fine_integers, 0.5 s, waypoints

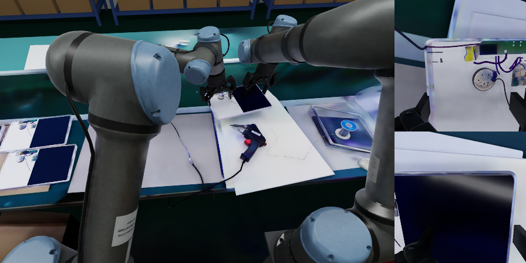R 639 -331 73, -5 19 -98, 22 -96 -20, 88. L 604 -172 72, 4 -20 -98, 22 -95 20, 88. Camera -120 -7 727, 65 -6 -75, -10 -100 0
63884,-33065,7318,-29261,-3258,361,8760,60362,-17195,7229,29198,3364,287,8760

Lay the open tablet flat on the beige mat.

61396,-30593,8243,-29189,-3095,336,8760,58231,-15267,8069,29183,3040,303,8760
